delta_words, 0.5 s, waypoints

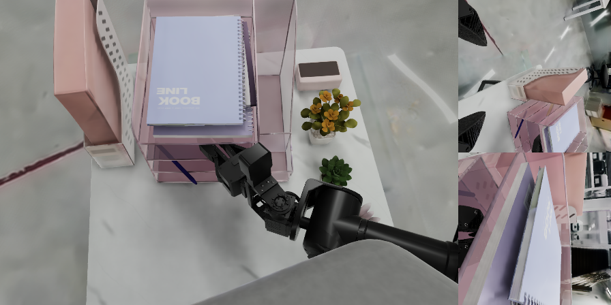R -54 720 377, -57 22 79, 81 0 58, 5. L -427 511 77, 21 59 78, 97 1 -26, 92. Camera 885, 0 91 41, 100 0 0

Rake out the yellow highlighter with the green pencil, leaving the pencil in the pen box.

R right 13 near 25 tipnear 1 ccw 4 tipright 1 close 5
